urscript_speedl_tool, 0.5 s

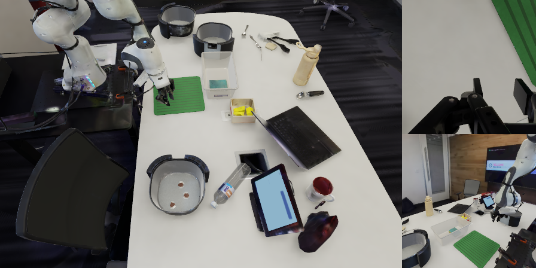R -161 943 826, 17 99 -2, 42 -6 91, 41. Camera 1120, 0 83 55, 100 0 0

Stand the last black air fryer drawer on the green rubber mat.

speedl(in_tool([-0.034, -0.107, -0.003, 0.00, 0.00, 0.29]), a=5)
rq_move(137)
